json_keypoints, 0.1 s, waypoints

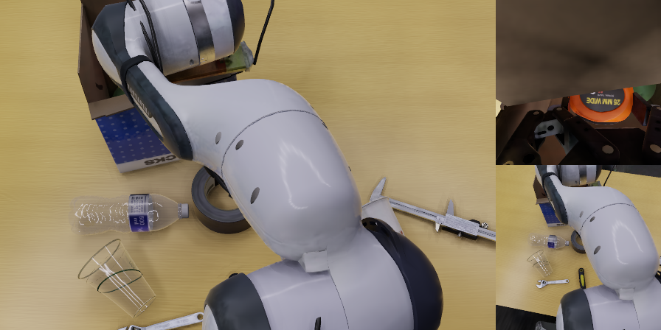R 745 285 175, 15 5 -99, -29 96 1, 75. Camera 90 139 1001, 50 3 -86, 6 -100 0
{"arm": {"points": [726.6, 278.0, 293.4, 758.3, 238.9, 174.5, 730.9, 330.3, 175.5]}}

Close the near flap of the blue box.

{"arm": {"points": [725.6, 280.7, 292.0, 750.4, 260.3, 173.1, 733.7, 312.6, 173.3]}}
